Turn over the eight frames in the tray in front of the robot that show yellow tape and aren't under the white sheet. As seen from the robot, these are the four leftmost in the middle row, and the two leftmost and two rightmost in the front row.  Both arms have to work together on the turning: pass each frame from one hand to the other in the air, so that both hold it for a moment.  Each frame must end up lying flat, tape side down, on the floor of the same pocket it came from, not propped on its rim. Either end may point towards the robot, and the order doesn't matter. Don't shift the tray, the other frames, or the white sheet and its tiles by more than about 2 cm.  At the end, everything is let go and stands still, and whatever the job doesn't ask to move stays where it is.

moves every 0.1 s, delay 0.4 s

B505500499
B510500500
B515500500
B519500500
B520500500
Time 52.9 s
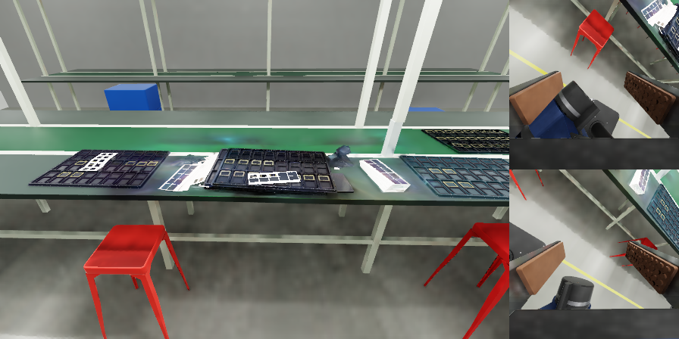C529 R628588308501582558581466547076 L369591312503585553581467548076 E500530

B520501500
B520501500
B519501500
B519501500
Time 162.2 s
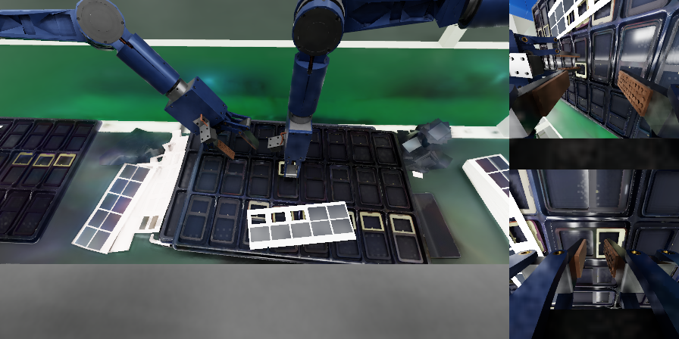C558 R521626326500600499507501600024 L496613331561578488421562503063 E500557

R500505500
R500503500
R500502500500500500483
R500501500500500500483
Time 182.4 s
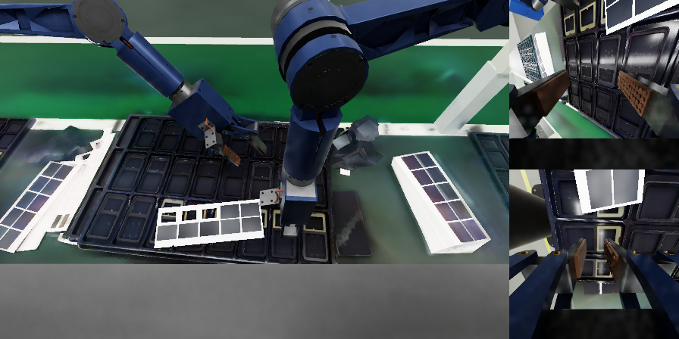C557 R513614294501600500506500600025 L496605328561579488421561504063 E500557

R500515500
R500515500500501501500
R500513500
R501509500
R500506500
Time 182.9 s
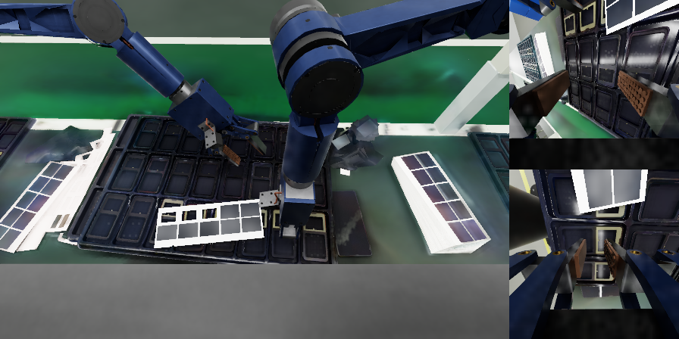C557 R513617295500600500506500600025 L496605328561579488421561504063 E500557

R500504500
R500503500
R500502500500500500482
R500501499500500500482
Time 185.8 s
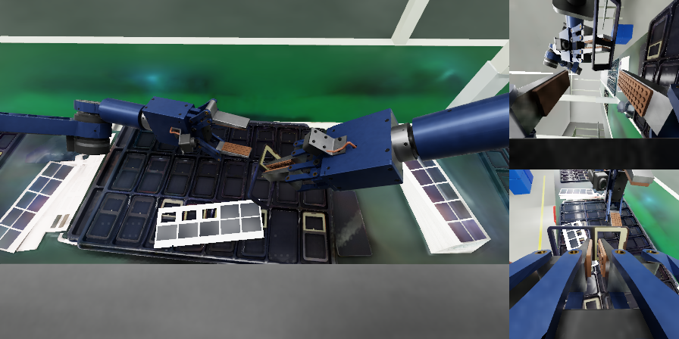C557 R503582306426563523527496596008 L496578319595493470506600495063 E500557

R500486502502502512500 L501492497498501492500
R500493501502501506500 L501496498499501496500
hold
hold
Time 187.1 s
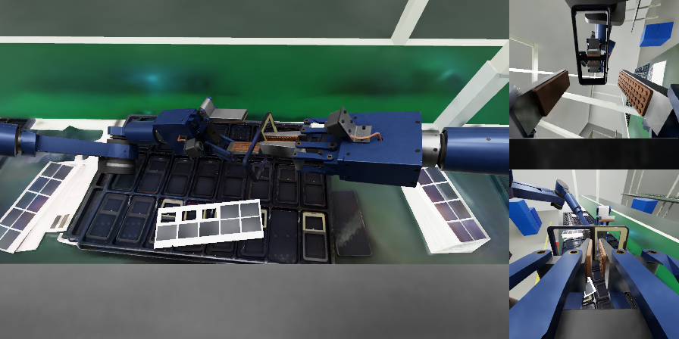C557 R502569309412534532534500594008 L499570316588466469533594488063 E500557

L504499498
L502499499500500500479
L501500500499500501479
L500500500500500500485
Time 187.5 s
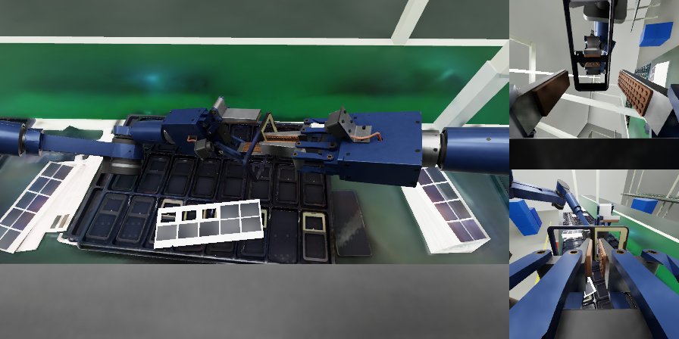C557 R502569309412534532534500594008 L504569314589466469532594488063 E500557

hold
L500501500500500500495
L500501499500500500495
L500500500500500500505
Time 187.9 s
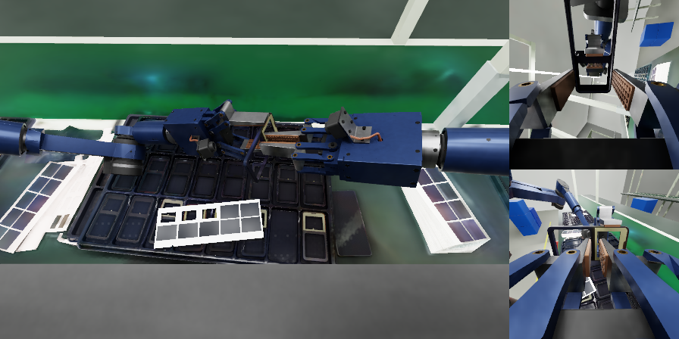C557 R502569309412534532535501594010 L505568314589466469532594488048 E500557

hold
hold
hold
R500500501500500500511
R500500500500500500511
R500500500500500500508
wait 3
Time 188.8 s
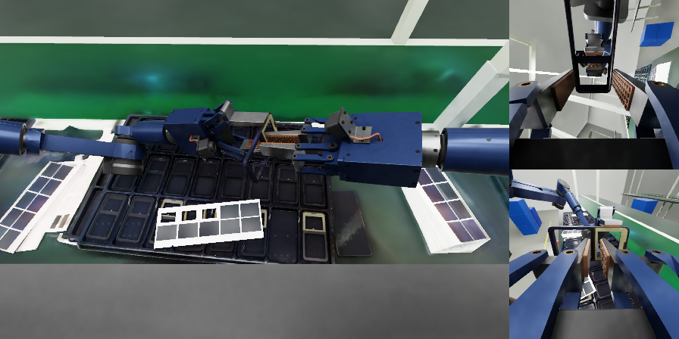C557 R502569309412534532534500594016 L504568314589466469532594488048 E500557

hold
R505499498500499497500 L496503501501499506500
R509498497499499493500 L492505503503498511500
R512499499496500492500 L495507501504498512500
R513501497497499492500 L499511499504498512500
R512501498497499493500 L500510498504498511500
R511503499498499491506 L501510497504498511500
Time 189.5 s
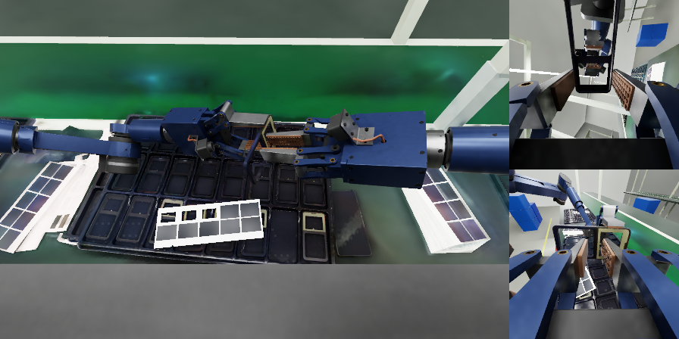C557 R503569307413538531532498595020 L504569314591472469526596489048 E500557

R512506498497499490506 L502510496504498512500
R510505497498498490500 L502510496504498511500
R510505497498498490500 L503510496504498511500
R510506496498497490500 L503510495504498512500
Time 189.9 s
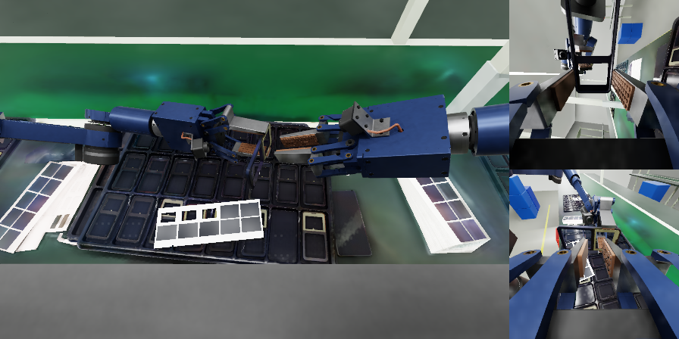C557 R509570307418550528531497595021 L503574313595491471508600495048 E500557

R510506497498498490500 L503509495504498511500
R509507497498498490500 L503509496504498511500
R509508496497498489500 L503510495504498511500
R510507496497498489500 L504510495504498511500
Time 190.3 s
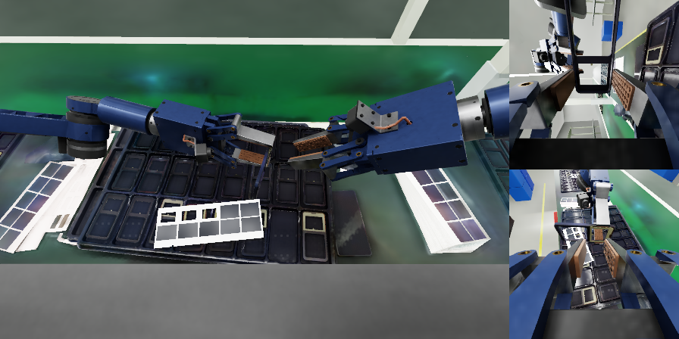C557 R514573306427564524528496596025 L505579312596510474489599501048 E500557

R510508496498498489500 L504509495504499511500
R509509496498498489500 L503510495505499511500
R509508496498498490500 L503510495505499511500
R509508496498498490500 L504510495505499511500
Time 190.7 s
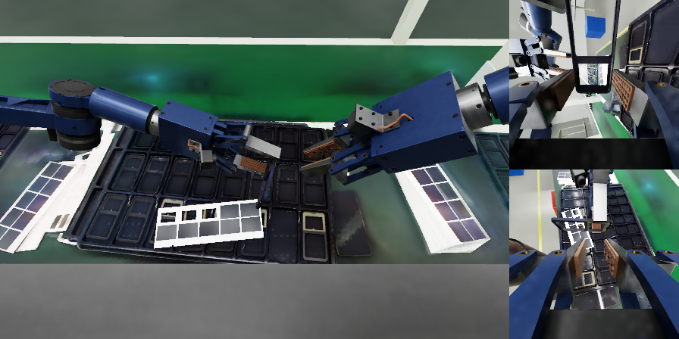C557 R519576305438576519524496597025 L506584310593529479472596505048 E500557

R510509496497497489500 L504511496505498512500
R509508496497497490500 L504510496505498511500
R509509496498498490500 L504509496505499511500
R509510496498498489500 L504510496505499512500
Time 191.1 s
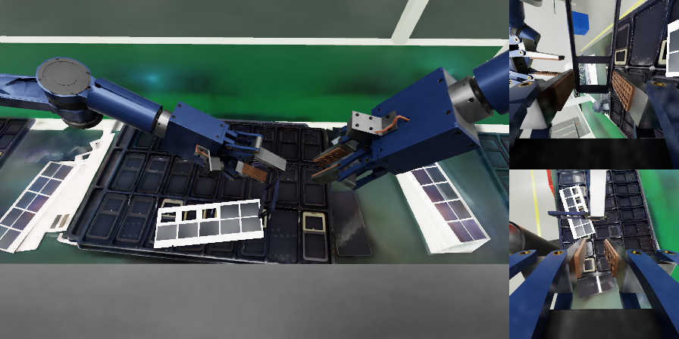C557 R523580303451586515521495598025 L507589307587546483455589508048 E500557

R509509496498498489500 L505509496505499511500
R509509496497498489500 L504509496505499511500
R509510496497498489500 L504510495505499512500
R508509496498498490500 L505509495505499511500
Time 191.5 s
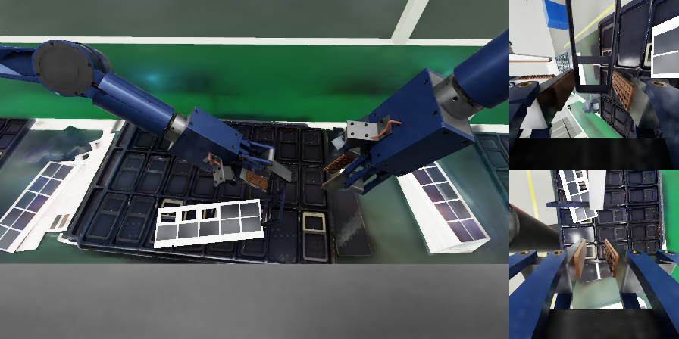C557 R528583302465593510517496599025 L509594306578562489439578511048 E500557

R508509495498498491500 L505509495504499511500
R509510496498498491500 L504510495504499512500
R509510496498498491500 L504510495504499511500
R508510496498499493500 L504510496504498511500
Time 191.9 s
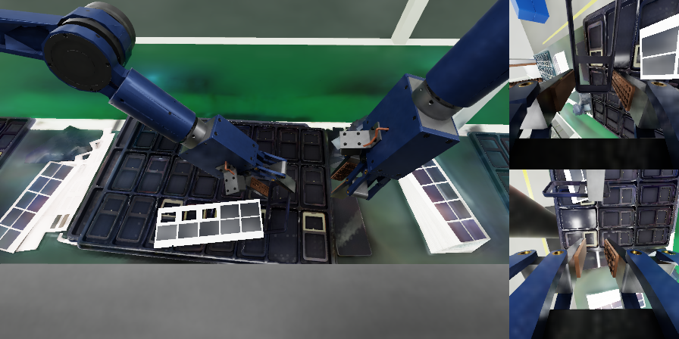C557 R532587300482598506513497599025 L510598304565576495425565514048 E500557

R508511496498499495500 L504511496504498512500
R509510496499499496500 L504510495504499511500
R509510496 L504511495504499511500
R508510497 L504511495504498512500
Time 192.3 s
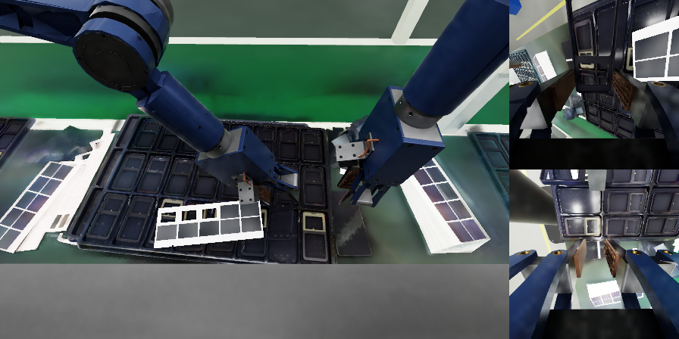C557 R536591298495600502511499599025 L511603302550586502414550514048 E500557

R508510497 L504511495503498511500
R508510497 L503511496503499511500
R508511497 L502512496504499512500
R508511497 L503512496504498511500
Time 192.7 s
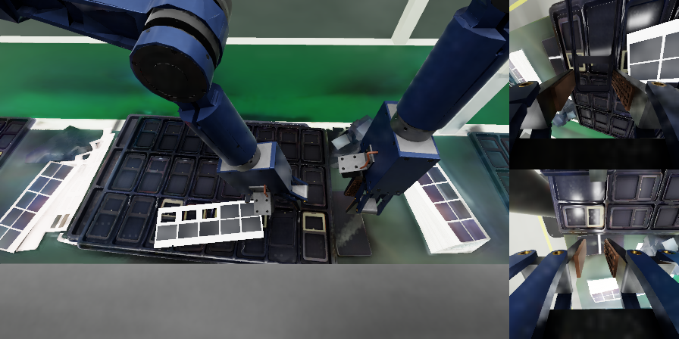C557 R540595297500600501510499600025 L512607301534594508406532514048 E500557

R507511497 L503512496503498510500
R507511497 L502512497503499510500
R507511497 L502512497503499509500
R507511497 L501512498501500505500
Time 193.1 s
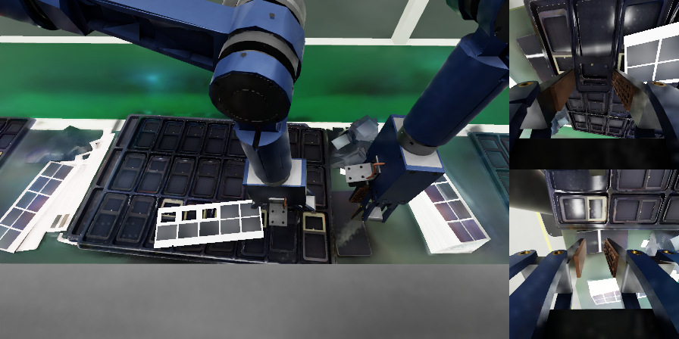C557 R544600296500600501510499600025 L513612300516598514402514513048 E500557

R507512497 L501513498
R504509498 L500510499
R503509499 L500506499
R504512499 L500505500
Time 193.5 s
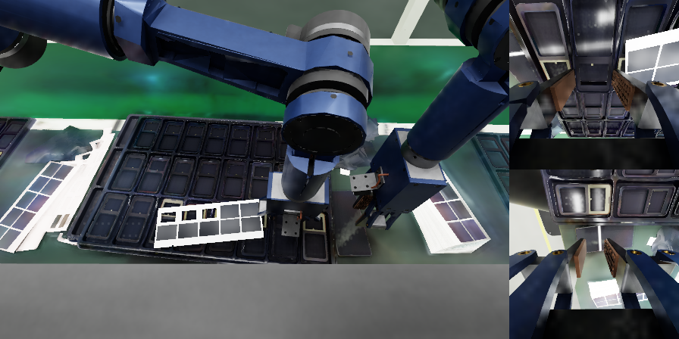C557 R547604294500600501510499600025 L514617299502598519401500511048 E500557

R503510498 L499503500500499500514
R501508498 L500501500500499500508
R498505499 L499495500500500499505
R495502500 L497489501499501497500
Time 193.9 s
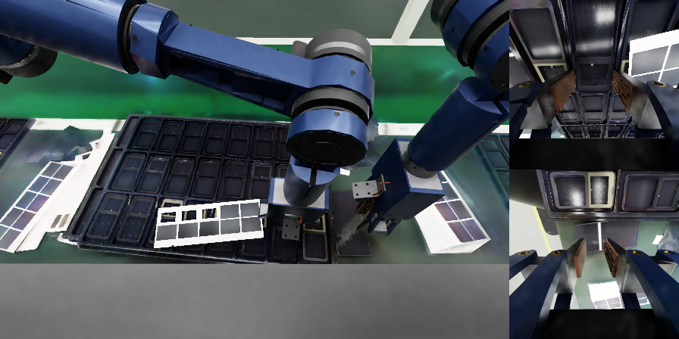C557 R548609294500600501510499600025 L514620299501598519401499511048 E500557

R496501500 L498491501
R493502499 L496492503497500495509
R489502500 L493491503495500490509
R489502500 L491490504495500490508
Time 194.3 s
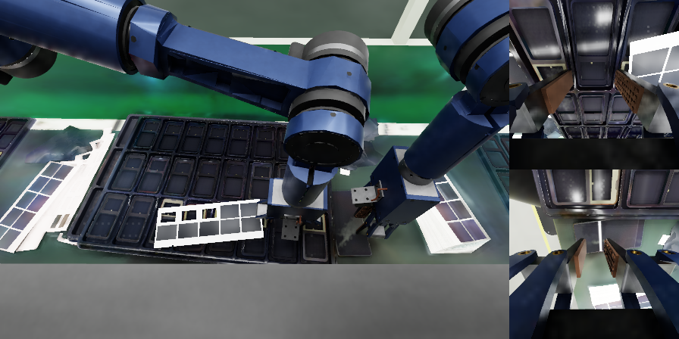C557 R549611293500600501510499600025 L513619299503598518401501511056 E500557

R489502499 L489491505495500490500
R489502499 L488493505494500489500
R489502500 L488494505494500490500
R488502500 L488495505494500490500
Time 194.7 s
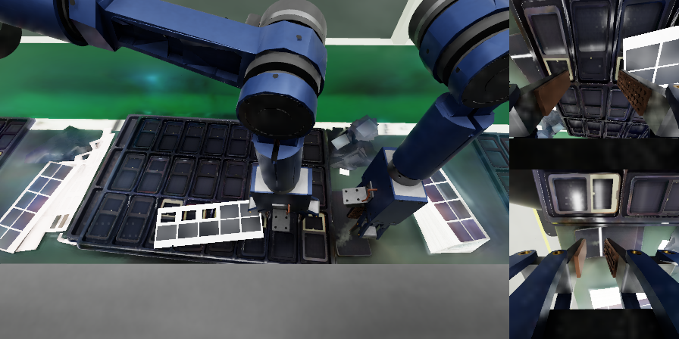C557 R545612293500600500510500600025 L512615300513598514401512511063 E500557

R489503499 L488496505495500490500
R490503499 L488497505495500491500
R493501500 L492498504497500494500
R494502500 L492499504497499495500
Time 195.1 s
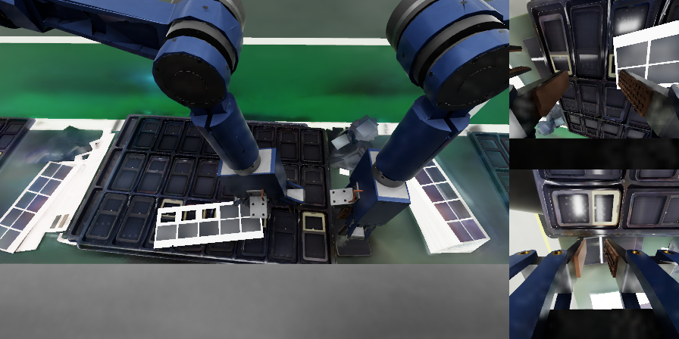C557 R540613293500600500510500600025 L507611301529595505405529511064 E500557

R493503500 L491498503496500493500
R493502499 L491498504496500493500
R494502499 L492499503496500494500
R495502500 L493500503497500495500
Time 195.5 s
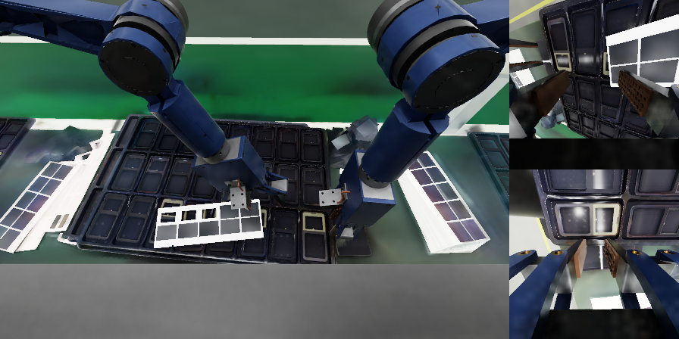C557 R536614293500600501510499600025 L503610303541591499409541509064 E500557

R495503500 L494500503497500496500
R495504500 L495500502497500495500
R495504499 L496500502497500495500
R496503499 L496500501497500496500
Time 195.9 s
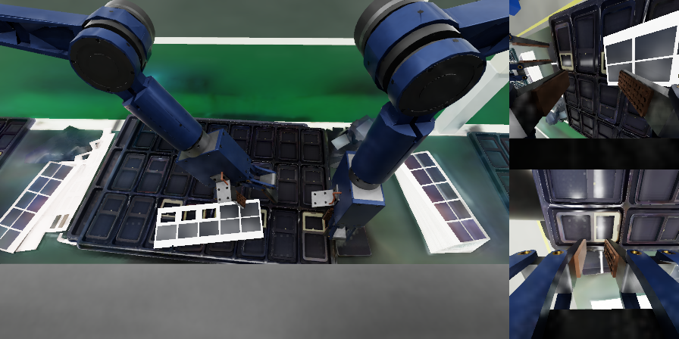C557 R534614293500600501510499600025 L500609304550586494414550507064 E500557

R497503500 L496500501498499496500
R497503500 L496500501498499497500
R497502499 L497500501498500497500
R497502500 L498500501499500497500
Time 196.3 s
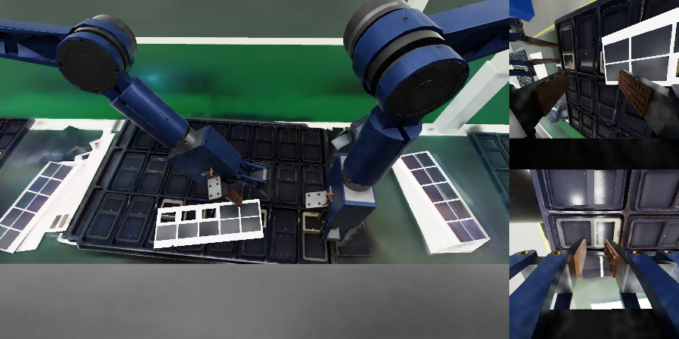C557 R531615293500600501510499600025 L498609305556582490418557506064 E500557

R498503500 L498501500
R500503499 L498501500
R500502500
R499502500
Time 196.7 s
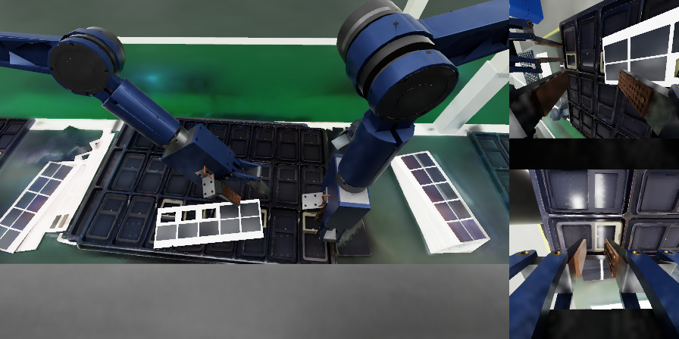C557 R530616293500600501510499600025 L497608305560579488421561504064 E500557

R499503500 L499500500
R499503500
R499503499 L499500501
R500503499
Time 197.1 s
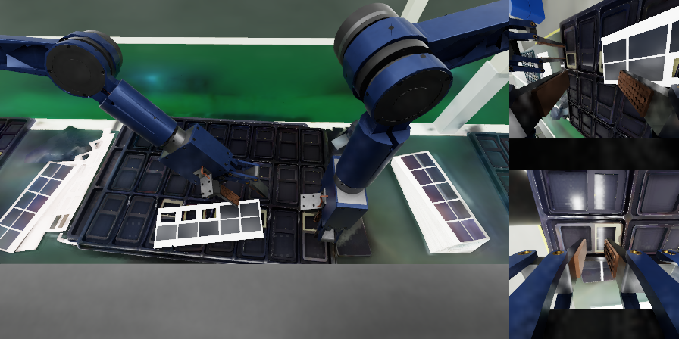C557 R530617293500600501510499600025 L497608305561578488421562503064 E500557

R500502500 L499501500
R499502500 L499501500
R499503500 L499500500
R500503500 L499500501
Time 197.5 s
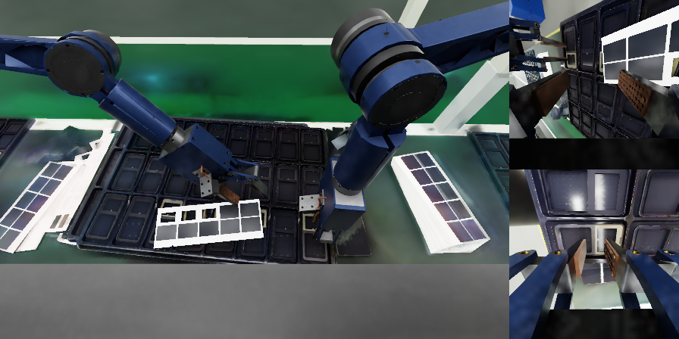C557 R529618293500600501510499600025 L497608306561578488421562503064 E500557

hold
hold
hold
hold
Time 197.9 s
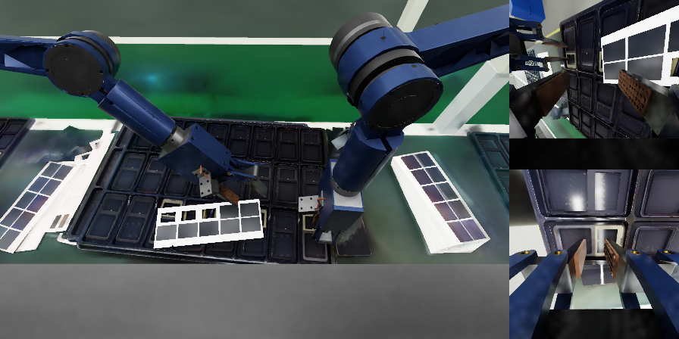C557 R529619293500600501510499600025 L496608306561578488421562503064 E500557

R498504499
R497507498499499499500
R499507499
R500506499
R500504500
R500503500
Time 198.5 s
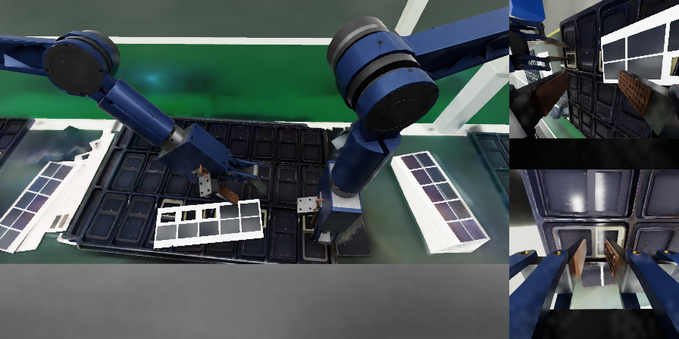C557 R529620293500600500509500600025 L496608306561578488422562503064 E500557

R500502499500500500482
R500501500500501500482
R500500500500500500490
hold
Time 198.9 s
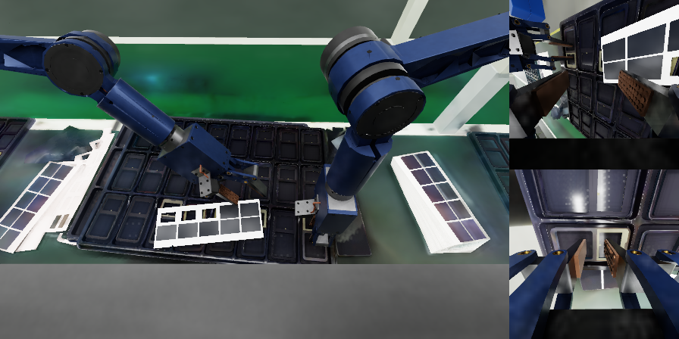C557 R528622293501600500509500600025 L496608306561578488422562503064 E500557

hold
hold
hold
R499495500 L500497501499501497500
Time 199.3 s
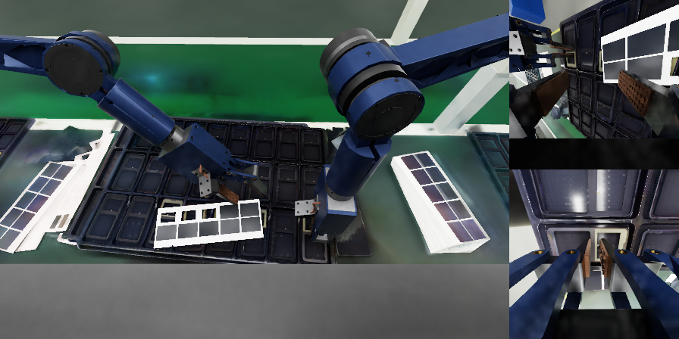C557 R528623293501600500509500600011 L496608306561578488422562503064 E500557

R499489501 L500494502499501494500
R497483503501501506505 L500491503498501490500
R494479504502502511500 L500488504497501487500
R492476506503503513500 L499486506496500486500
R489474509504504515500 L499485505496501484500
R488475510504504516500 L500484505496501484500
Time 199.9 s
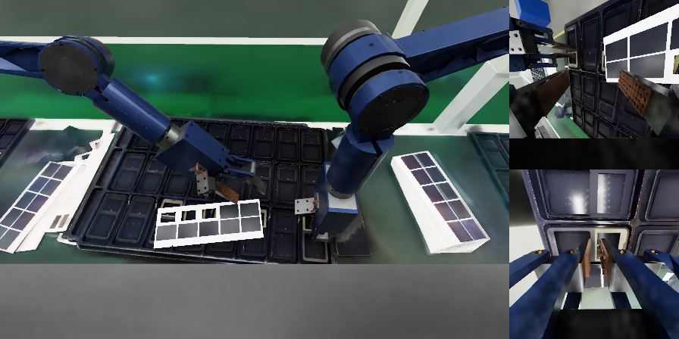C557 R528620293499600500509500600011 L496606306566574486426567505064 E500557

R487475511504504517500 L500484506496501484500
R486476510504503516500 L500484506496502484500
R486476510504503516500 L500484506495501484500
R486477511504504516500 L500484506495501483500
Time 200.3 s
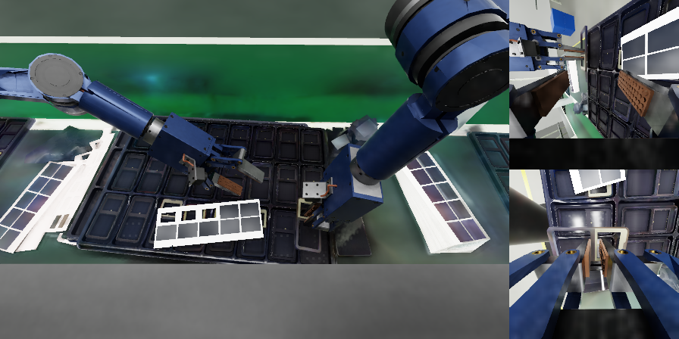C557 R523609296478597505513498599011 L497599308581555481444583504064 E500557

R485477511504504516500 L499485506496501484500
R484477510504503517500 L500484507496501484500
R484477510504503517500 L500484506496502484500
R486477510503503516500 L501485506496502484500
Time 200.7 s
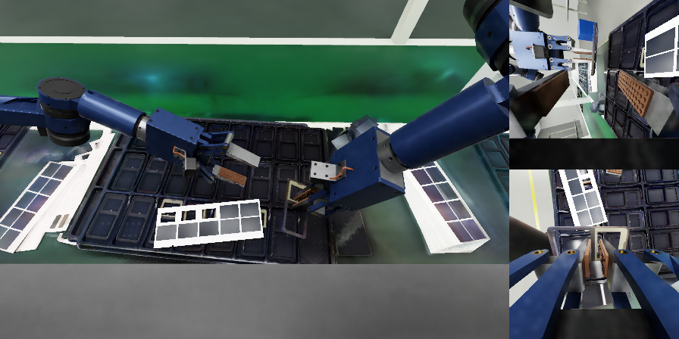C557 R516598299454588512519497598011 L497591310592532475468595501064 E500557

R486477510503503516500 L501485505497502484500
R488477510504504516500 L500484505497502484500
R488476508504503516500 L500484506496502484500
R489476506503503516500 L501486505497502485500
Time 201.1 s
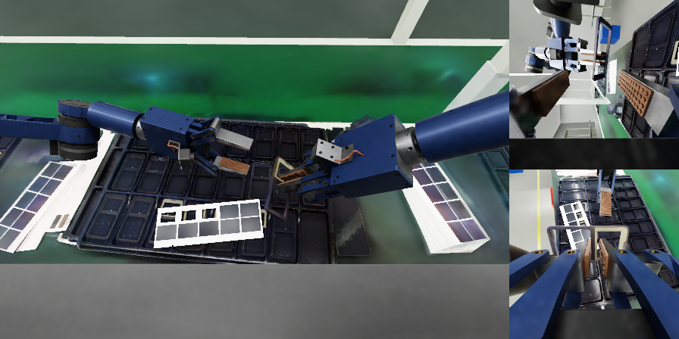C557 R509588304434573519524496597011 L497583313596506472493600497064 E500557

R492477506503503516500 L501487504497501487500
R496481504504502513500 L501490504497501490500
R499485502504502511500 L501492503498501492500
R499492500502501506500 L501496501500501496500
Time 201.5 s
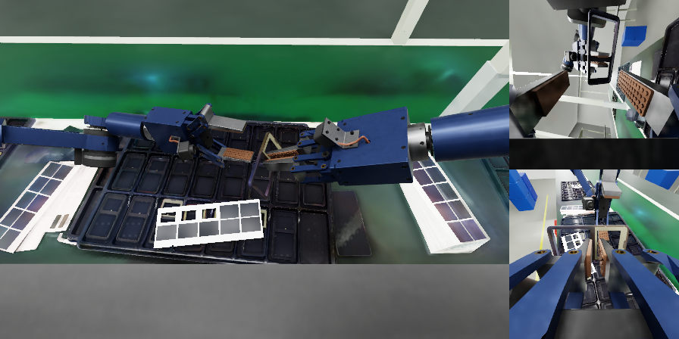C557 R503577308419553527530498595008 L496575315593481468518598492064 E500557

hold
hold
hold
hold
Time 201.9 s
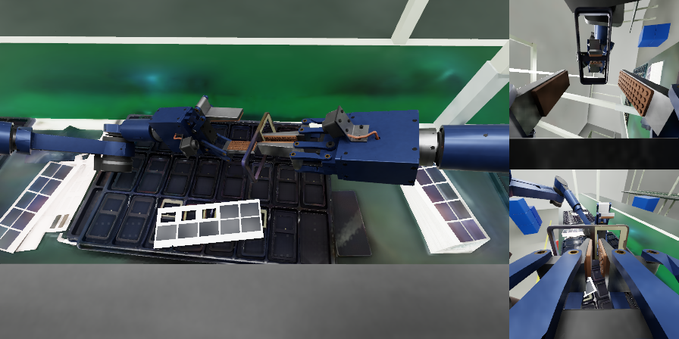C557 R501569309412535531534500594008 L497571316589466468532594489064 E500557

L505498498
L510497495500499499500
L511496493
L511496493501499499500
L512496494
L508497495
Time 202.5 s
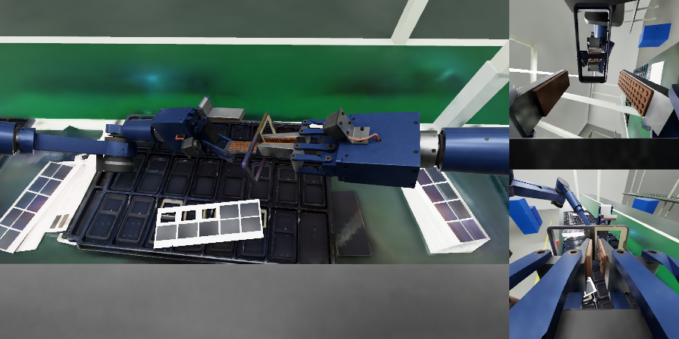C557 R501569308412535531533500594008 L498571316588466468532594489064 E500557

L504498497
L504499498
L502499499500500500479
L500500500500500500479
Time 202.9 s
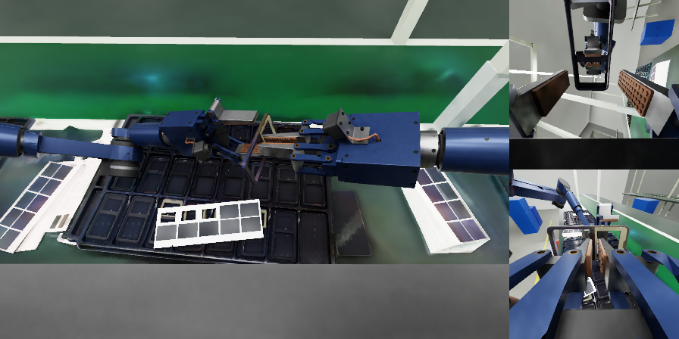C557 R501569308412535531533500594008 L503569314589465469533594490064 E500557

L500500500500500500484
L500500500500500500495
L500501500500500500495
L501501500500500500495
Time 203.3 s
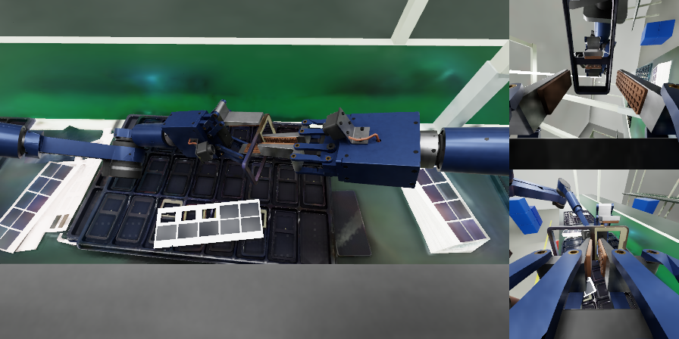C557 R501569309412535531533500594009 L504569313588465469533594490053 E500557

L500500500500500500505
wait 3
R500500500500500500514
R500500500500500500511
R500500500500500500507
hold
hold
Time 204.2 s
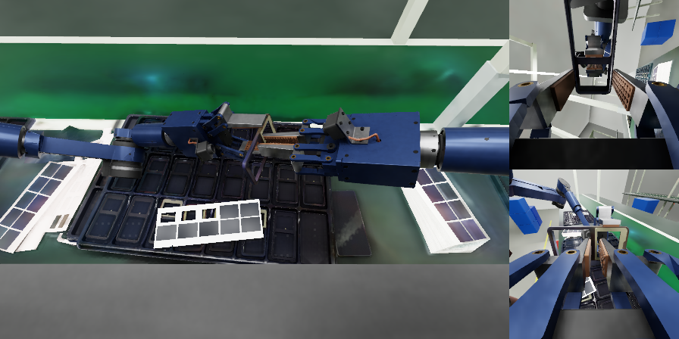C557 R501569309412535531533500594012 L504568313588465469533594489048 E500557

hold
R505499499499500497500 L497503502502499505500
R509498497499499493500 L493505503503498511500
R512497500498499492500 L496508501504497512500
R513497501498498492500 L501511498504497512500
R513498501497498493500 L503511497503498511500
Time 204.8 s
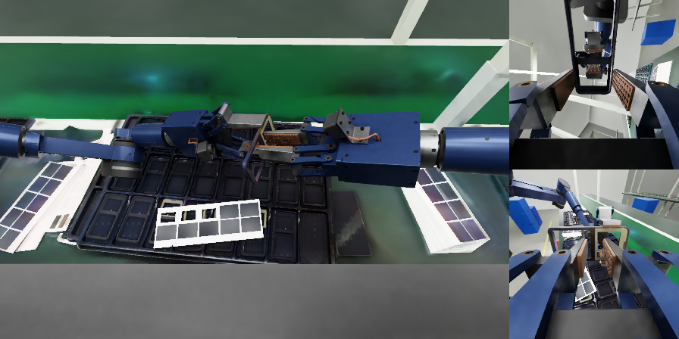C557 R502569308412536531533499594021 L504569313589466469532594490048 E500557

R513499502498498492540 L505510497503498511500
R513500501498498490540 L507510496504498512500
R513500501498498489540 L506510495504499511500
R513500501498498489523 L507510496503498511500
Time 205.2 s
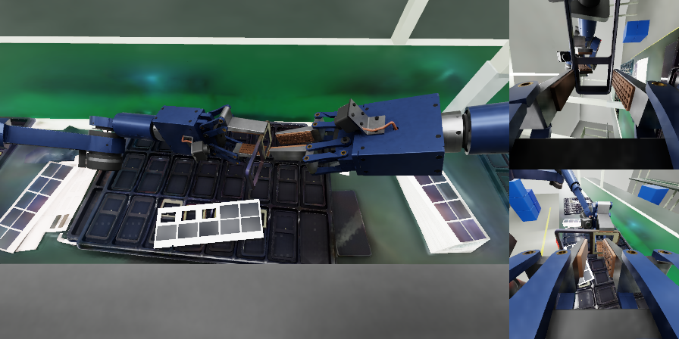C557 R507568308416547528530497595021 L503573313595485472514599496048 E500557

R513500501498497490511 L508510496504498512500
R513500501499497490500 L507509495504498511500
R513501501499497490500 L507509495504498511500
R513501501498497490500 L507509494504498512500
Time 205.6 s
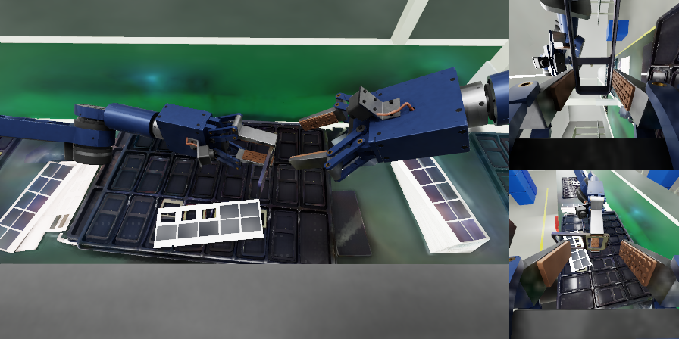C557 R513569308424561523527496596067 L506578311597504474496600501048 E500557

R513501501498497489500 L508508495504498511500
R512501501498497489500 L508509495504499511500
R513502500498497489500 L508510495504499511500
R513501500499497490500 L508509495504498511500
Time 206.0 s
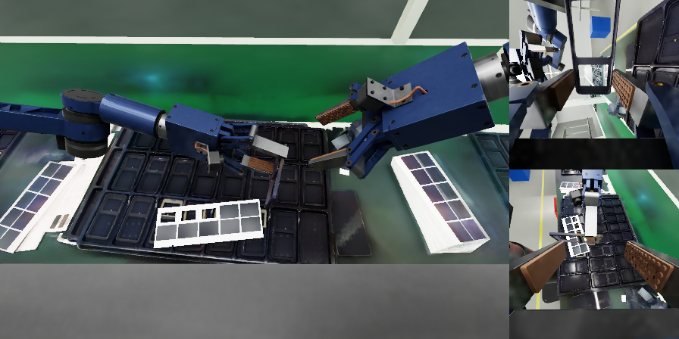C557 R519569309434573519521495598074 L510583309595523478477597505048 E500557

R512501501498497490500 L508510495505499512500
R512502501498497489500 L508509496505499512500
R513502501498497489500 L508509496505499511500
R513502500498497490500 L508509496505498511500
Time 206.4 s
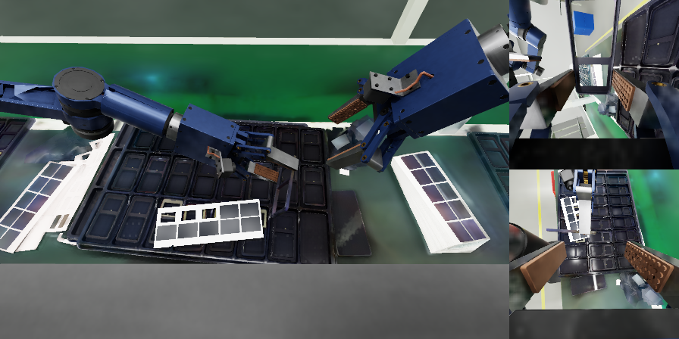C557 R526570309447584514516494599074 L513587307590541483460591508048 E500557

R513502501499497490500 L508509496505498511500
R513502501499497489500 L509509495505499511500
R512502500498497489500 L509509495504499511500
R513502500498497490500 L509509495504499512500
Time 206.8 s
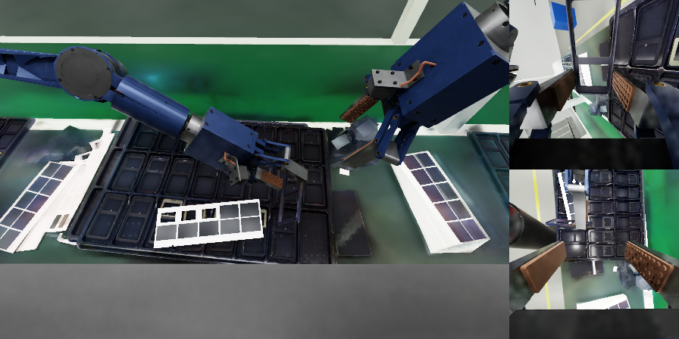C557 R532571310462592509511495599074 L516592305581558488443582511048 E500557

R513502501498497490500 L509509495504499512500
R513502501498498490500 L509509495505499511500
R513503501498498491500 L508510495504498511500
R513503501499497492500 L508510494504499511500
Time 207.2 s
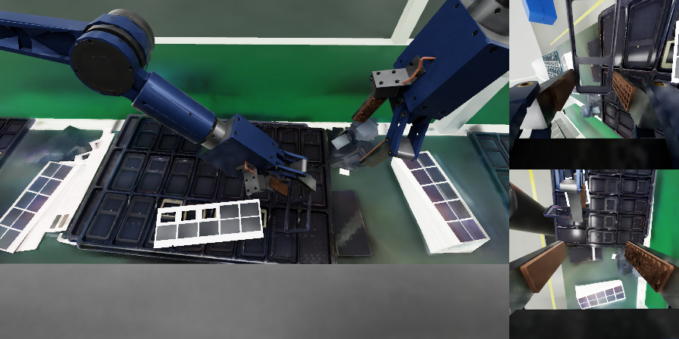C557 R538572310477597505506496600074 L519596303569572494429569513048 E500557

R513503501499498493500 L508510494504499512500
R512503501499499495500 L508510495503498512500
R513502501499499495500 L509510496504498511500
R513502501499499497500 L508511495504498511500
